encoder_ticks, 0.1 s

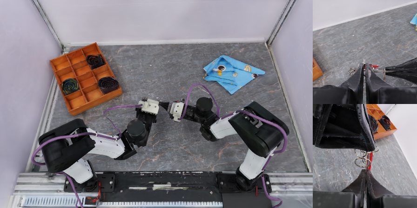R joints 37 100 29 70 -33 -35, 293 17 135, 33 94 -2, 79 -26 55, 2. L joints -60 90 24 70 -47 12, 294 58 161, 97 -22 3, -21 -96 -17, 2. Camera -164 2 955, 49 4 -87, 1 -100 -4
2468,3190,2376,2842,1668,1651,2,1366,3075,2320,2845,1515,2190,2

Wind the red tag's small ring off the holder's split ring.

2465,3190,2383,2837,1659,1642,0,1388,3021,2300,2817,1551,2148,0
